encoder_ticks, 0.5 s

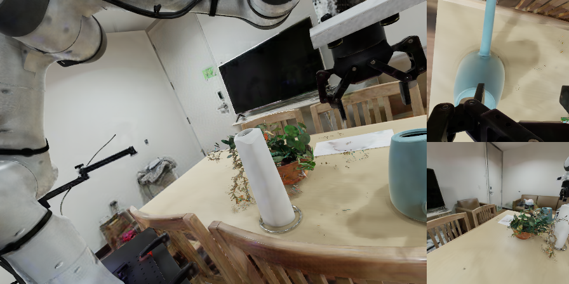R joints -19 32 -18 -88 11 118 -69, 580 -383 267, 0 0 -100, -45 89 0, 83. Camera 161 -553 418, 47 86 -21, 76 -51 -40
1835,2407,1838,1048,2176,3387,1261,83

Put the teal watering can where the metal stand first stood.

1785,2543,1837,1240,2208,3324,1317,83
